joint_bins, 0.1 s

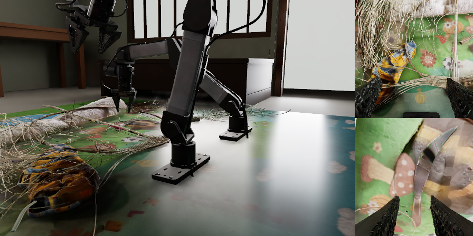R joints 8 143 137 -79 -2 68, 496 -132 68, 8 5 -100, -87 -49 -9, 48. L joints 13 76 99 -84 7 11, 273 257 313, 49 -1 -87, 0 -100 1, 94. Camera -342 826 277, 50 -85 -19, -86 -51 0

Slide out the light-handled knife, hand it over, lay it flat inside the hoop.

128 130 126 130 127 128 111 128 128 128 128 128 128 255
